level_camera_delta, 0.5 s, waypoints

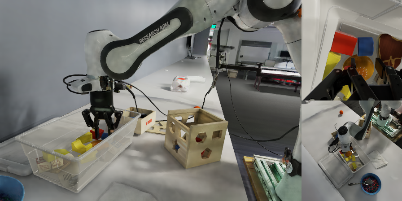R -143 319 599, 6 100 0, 99 -6 -9, 42. Camera 357, 2 29 96, 100 -8 0

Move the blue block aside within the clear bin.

R502506520500500500501
